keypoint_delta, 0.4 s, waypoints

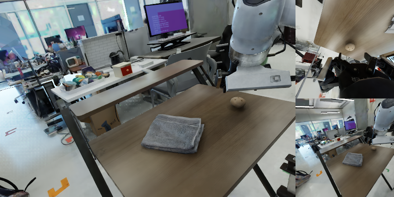R 262 273 551, 14 84 53, -97 0 25, 89. Camera 357, -8 40 91, 98 20 0

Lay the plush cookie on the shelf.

R514562536499502499499501499
